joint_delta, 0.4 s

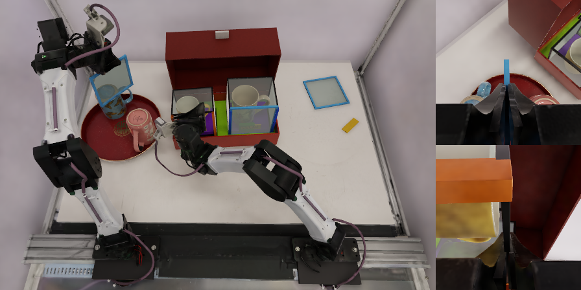R joints 58 134 88 39 53 -87, 436 87 155, 99 7 -7, 7 5 100, 2. L joints 15 109 117 -45 45 32, 493 332 313, 70 -54 -47, -64 -77 -7, 6. Camera -174 9 981, 49 2 -87, 1 -100 -1

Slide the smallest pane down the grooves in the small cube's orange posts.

R497504488529496504498 L500500500500500500494
